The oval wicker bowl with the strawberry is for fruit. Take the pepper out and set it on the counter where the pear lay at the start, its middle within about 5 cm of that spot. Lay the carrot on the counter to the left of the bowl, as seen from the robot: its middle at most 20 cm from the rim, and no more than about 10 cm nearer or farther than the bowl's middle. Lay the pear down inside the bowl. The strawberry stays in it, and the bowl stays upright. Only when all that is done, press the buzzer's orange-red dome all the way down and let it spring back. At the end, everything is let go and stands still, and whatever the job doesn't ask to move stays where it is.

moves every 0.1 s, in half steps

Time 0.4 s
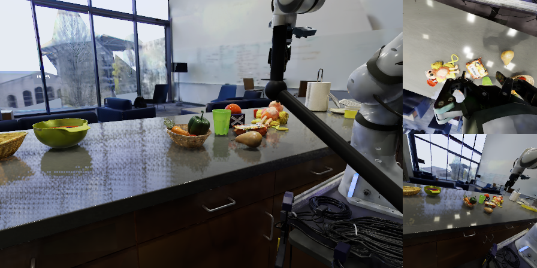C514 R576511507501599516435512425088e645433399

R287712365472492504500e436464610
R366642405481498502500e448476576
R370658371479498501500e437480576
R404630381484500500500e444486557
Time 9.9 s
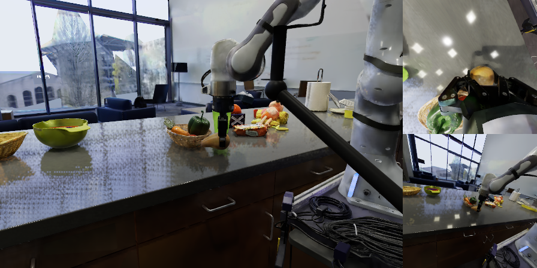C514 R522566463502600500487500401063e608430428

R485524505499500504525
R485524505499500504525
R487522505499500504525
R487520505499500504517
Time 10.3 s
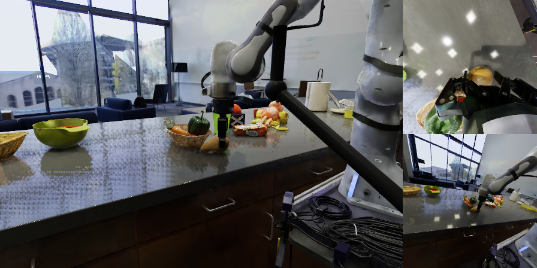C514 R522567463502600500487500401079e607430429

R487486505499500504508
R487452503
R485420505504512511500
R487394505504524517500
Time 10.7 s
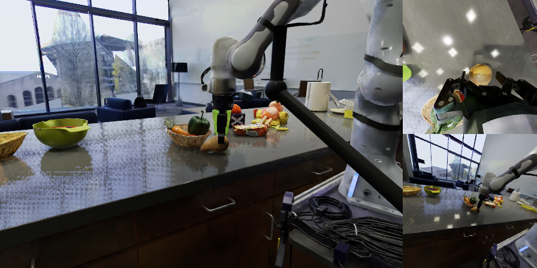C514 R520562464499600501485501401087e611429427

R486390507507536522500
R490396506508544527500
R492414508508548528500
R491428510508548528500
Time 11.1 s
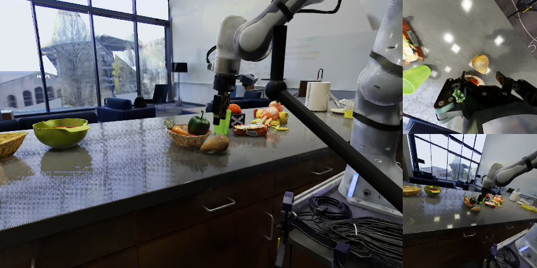C514 R518547466488599508464503407087e622427421

R483444521509548531500
R477456528509548531500
R471470536511548531500
R466480541512548529500
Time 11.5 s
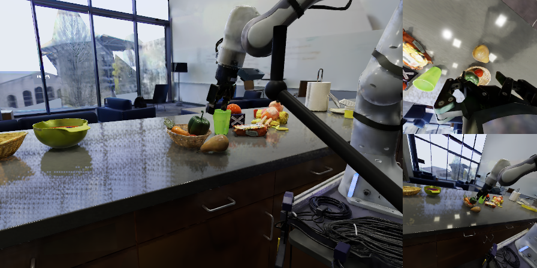C514 R515539470477596517442501419087e627428416

R460490548510546529500
R458498550508540527500
R458502548507534522500
R458508542506528520500
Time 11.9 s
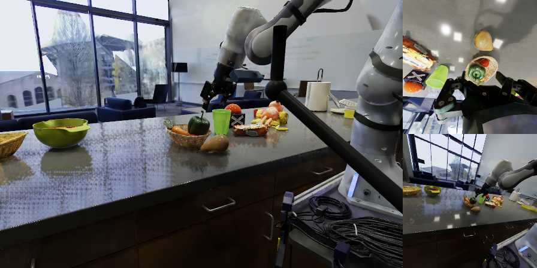C514 R512537477471591528426498432087e625428414

R459512534503522515500
R461510528501516513500
R462508524499512512500
R460506522499512512500
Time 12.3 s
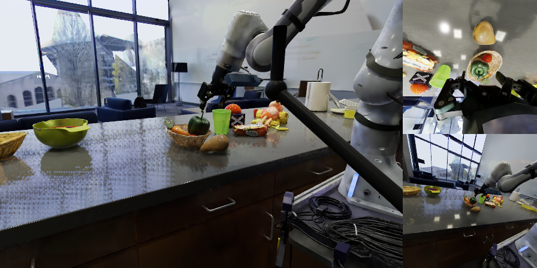C514 R510538480470589533420495440087e622428415

R460504522500510510500
R458504521500510510500
R459504517500508510500
R464506514498504508500
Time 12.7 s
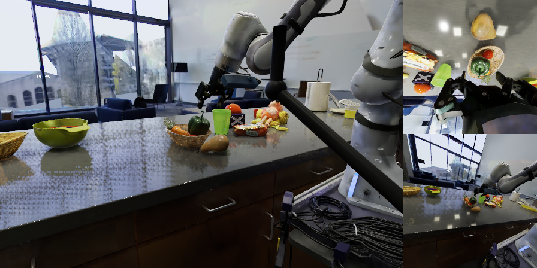C514 R509537483469588537417494444087e620428416

R467506509497502505500
R470506505497500505500
R470504503497498505500
R472504504497498505500
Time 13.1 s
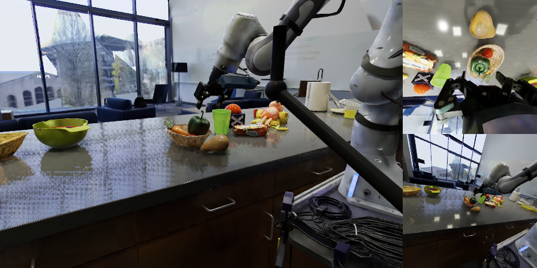C514 R507538483468587537417493445087e619428417

R477504503
R483504502
R489504502
R496502501
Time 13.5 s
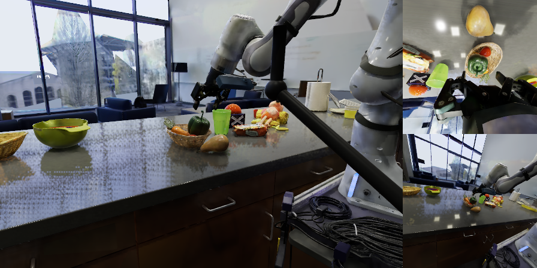C514 R505538484467587535417491445087e617428419

hold
R504498499
R504496499
R504496499
R504496499
R504496499
R504496499
R504496499
R504496499
R504498499
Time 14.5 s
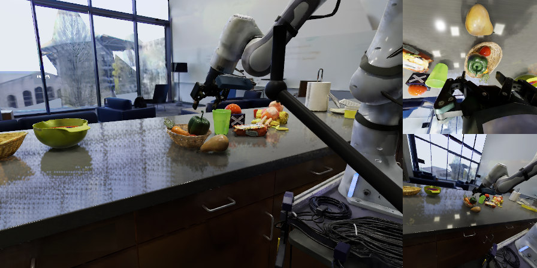C514 R504538484466587535417491444087e617428419

R505500497
R505502497
R505502497
R505502497
R504502499
R504502499
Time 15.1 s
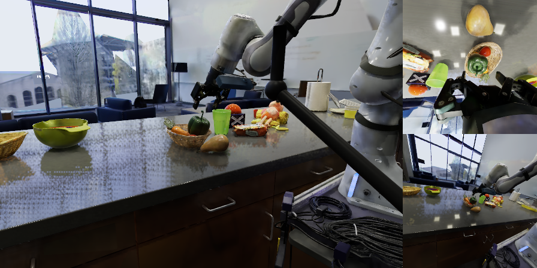C514 R504538484466587535417491444087e617428419

hold
hold
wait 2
R495524505502498500500
R490548508503498503500
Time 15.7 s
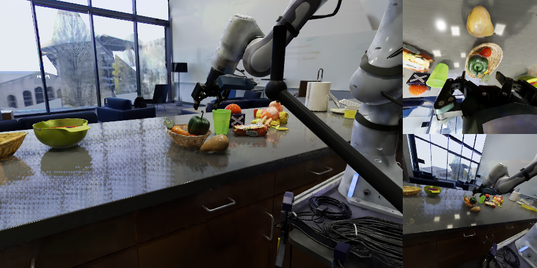C514 R505538484467587536418491444087e617428418

R484562515
R476574517501498504500
R467572519497498505500
R458566521494500507500
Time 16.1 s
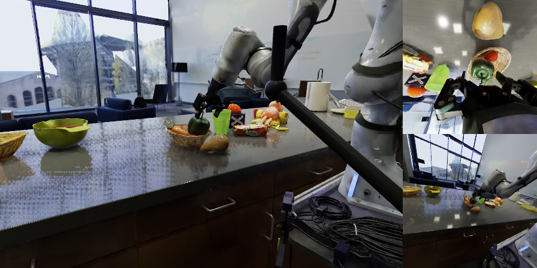C514 R506548486467586539419495442087e612429425

R452556522494500507500
R450552521494502507500
R453542518492502506500
R460536515492502506500
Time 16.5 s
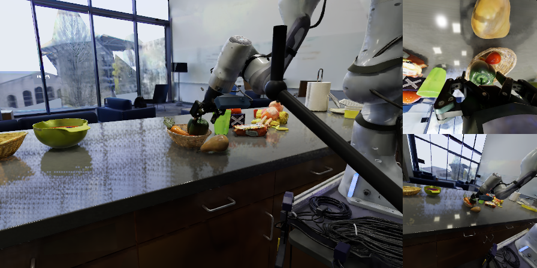C514 R503554488466586539419494442087e607430433

R466528515495502505500
R472524514497502505500
R477518511
R481514510
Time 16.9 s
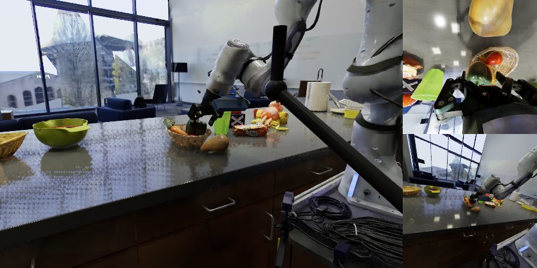C514 R501556489466586538419493442087e605432437

R484512509497502503460
R484510507497502503460
R484510507497500503460
R484510507498500501460
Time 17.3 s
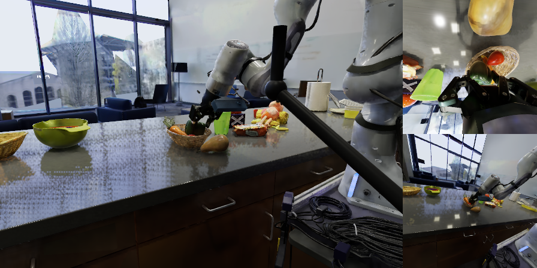C514 R500556489465586538419493442060e605432438

R487510505498500501460
R489508504498500501460
R494504501498500501460
R496500499498500501464
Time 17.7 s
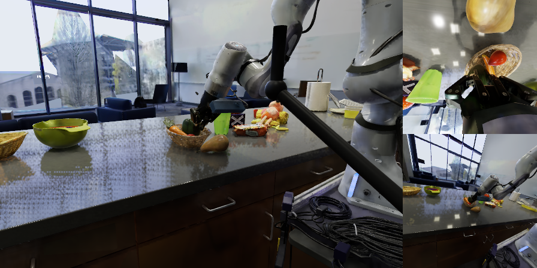C514 R499558490465586537418492443026e604433440

R499498498500500500474
R499496496500500500483
R501496496500500500493
R503496497
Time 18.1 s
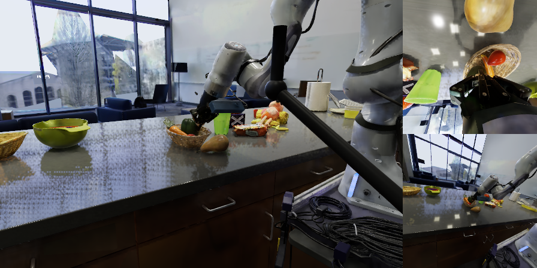C514 R498558490465586537419491442000e603433441

R502496499
R504496499
R504496499
R504498499
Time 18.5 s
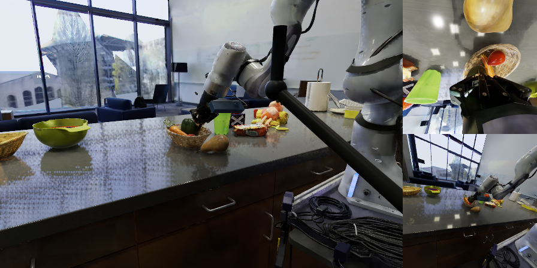C514 R498558490465586537418491443000e603433441

R504498499
R504498499
R507494497
R507492497
R507494496
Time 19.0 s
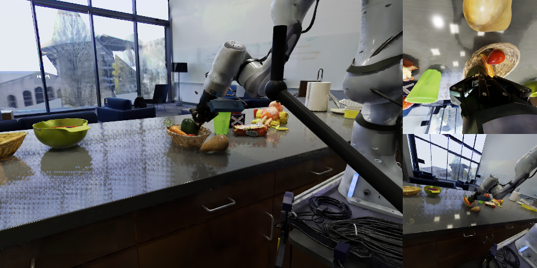C514 R498557490465586537418491443000e604433440

R507496496
R507470496
R507444496
R520434494498496491500
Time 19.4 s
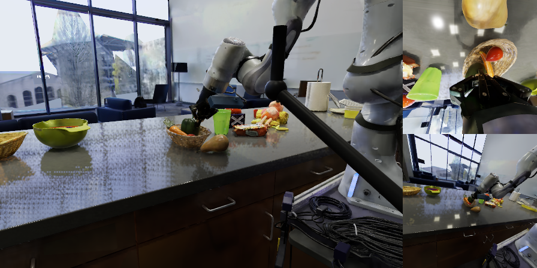C514 R497553490465587536418490444000e605432437

R531442489496492489500
R555448484495490478500
R554468482497490479500
R571478477495490476500
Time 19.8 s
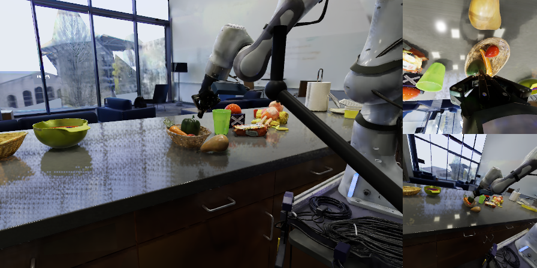C514 R501544489469590531420493441000e610429427

R588488475493490476500
R598496475493490478500
R606498475493490478500
R609498472492490480500
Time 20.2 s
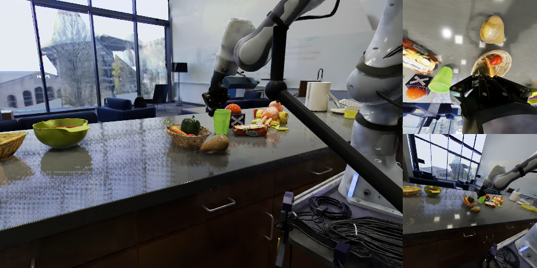C514 R513543487476593526422497438000e617428419

R607500471492492480500
R607502471492492480500
R609504472493490478500
R603506472492490480500
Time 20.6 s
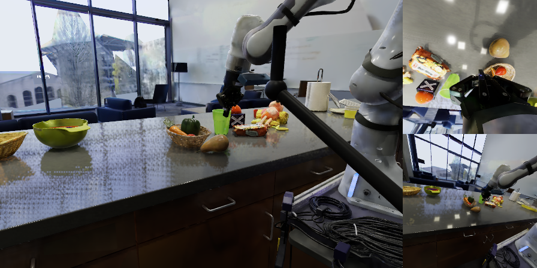C514 R526543484482596522424501436000e624428412

R603516472491490477500
R599524472489490475500
R592528474487490475500
R568522481490492481500
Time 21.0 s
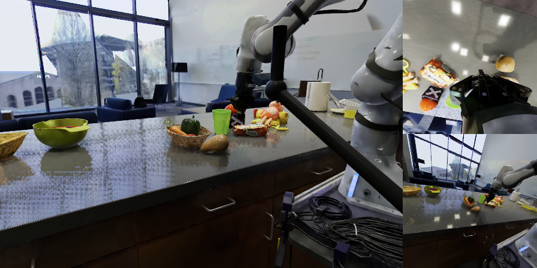C514 R540546480492598516427506432000e630429408

R549528485492492482500
R536532488491492484500
R529536490492492482500
R524536495491492484500
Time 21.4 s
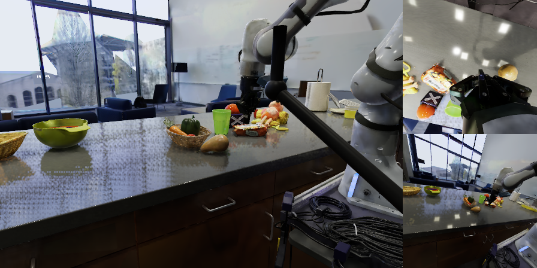C514 R545550478497599512429507429000e630429408

R519536498493494484500
R516534502493494484500
R516530504495494485500
R515528506495494485500
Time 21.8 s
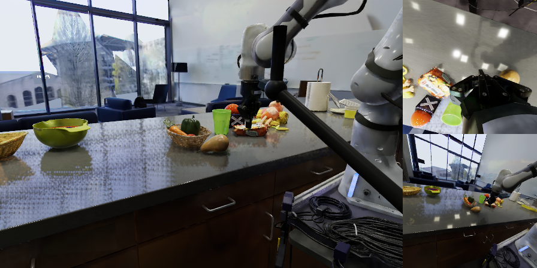C514 R547553477500600510431507428000e628428410

R515526507495494485500
R512522509497494485500
R509514512499496487500
R507510514500496490500
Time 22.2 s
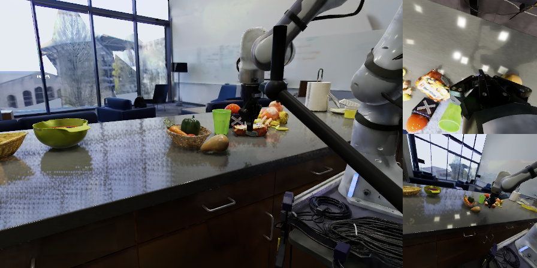C514 R548556476503600508432508427000e627428411

R505506515500498492500
R505504515500498492500
R505504515500498492500
R503504513500498492500
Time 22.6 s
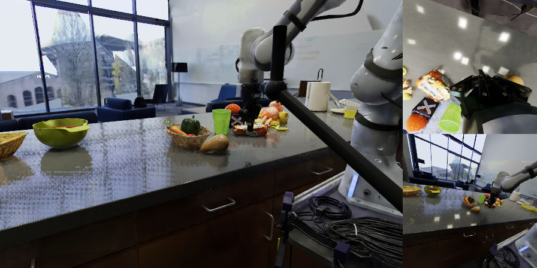C514 R549556477505600508433509426000e626428412

R500504510
R499502504
hold
hold
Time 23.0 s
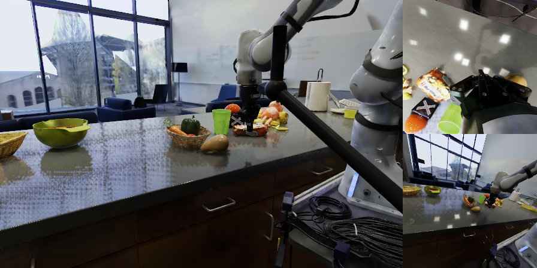C514 R549557479507599507434510426000e624428414

R501498496
hold
hold
hold
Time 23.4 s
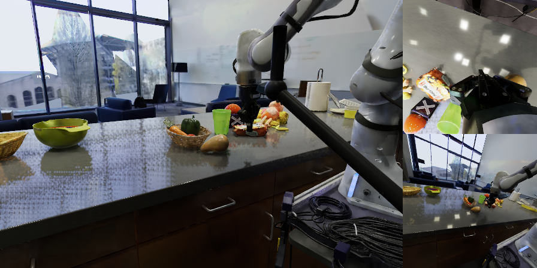C514 R548557478508599507434511426000e624428414

hold
hold
hold
hold
hold
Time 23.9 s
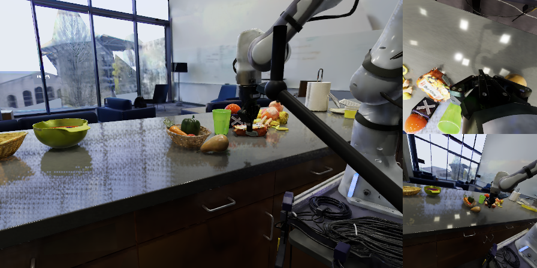C514 R548557478507599508434511426000e624428414

hold
hold
hold
hold
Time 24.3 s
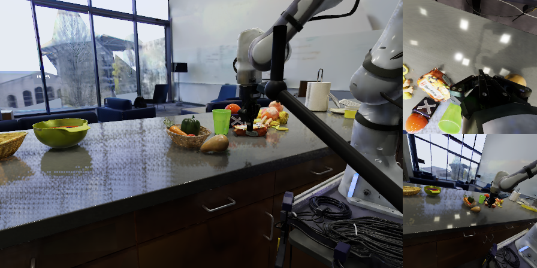C514 R549556478507599508434511426000e625428413

hold
hold
hold
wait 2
R496478501500506502540
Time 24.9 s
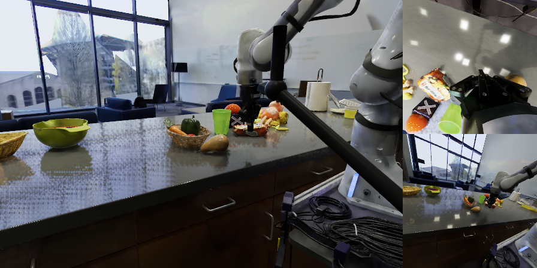C514 R549556478508599508433511426002e625428413

R494454501499512504540
R482432506499526506540
R467414509496538509540
R443420516495544513540
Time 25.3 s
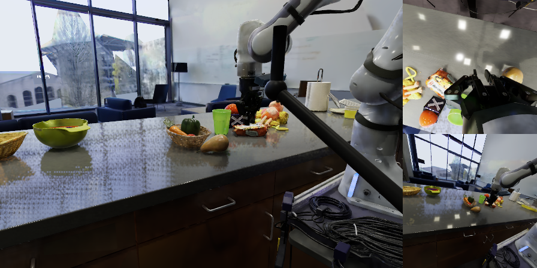C514 R548550479507599509427511433030e628428410

R425430522493546513540
R434456518491534510540
R423476521490532508539
R412490525490532508530
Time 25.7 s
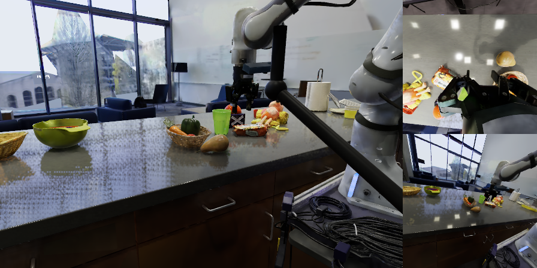C514 R540539482502600509414506450071e627428410

R410498526488530506521
R399506530488530506512
R391510534488532507500
R398512534488530506500
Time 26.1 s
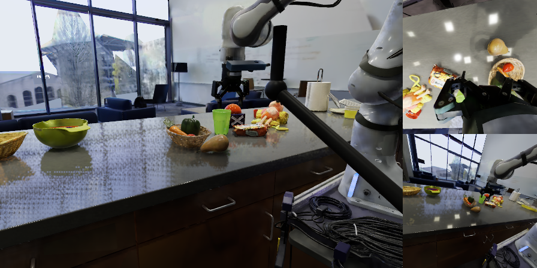C514 R528538485499600507407502463087e620428417

R395514537488530506500
R392514541490532506500
R400514541492530506500
R396514544492530506500
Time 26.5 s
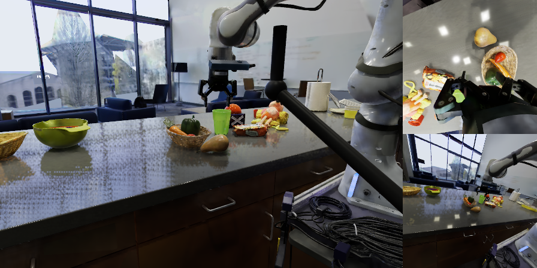C514 R516538489496600505403498478087e612429426

R397516544492530506500
R402516543492528506500
R422518533493520504500
R432518529495518503500
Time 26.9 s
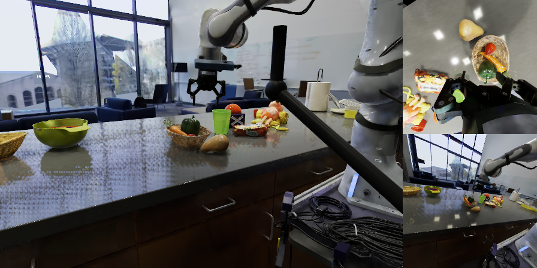C514 R505537494494600504401494490087e606431434

R441518525496516501500
R444516522496514501500
R446516518496512501500
R453518516496510501500
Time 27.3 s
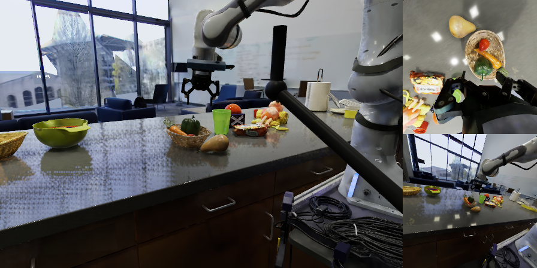C514 R500537496492600505400492497087e603432437

R458518513494510501500
R462518512494508501500
R464518512496508499500
R466520513496508499500
